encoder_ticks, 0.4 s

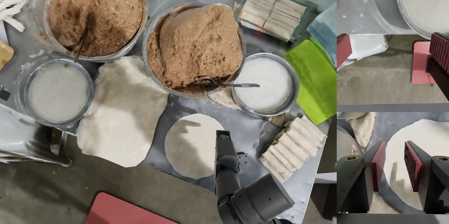R joints -55 71 70 -119 24 107 130, 491 -158 108, 49 8 -87, -81 -32 -49, 23. L joints 50 73 -96 -113 -47 141 -49, 379 452 162, 2 -3 -100, -1 -100 3, 86. Camera 332 -68 947, 21 8 -98, 37 -93 0
1418,2851,2840,696,2325,3264,3528,23,2617,2873,961,759,1508,3657,1487,86

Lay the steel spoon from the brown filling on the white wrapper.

1553,2895,2614,738,2028,3312,3546,36,2617,2873,961,759,1508,3657,1487,86
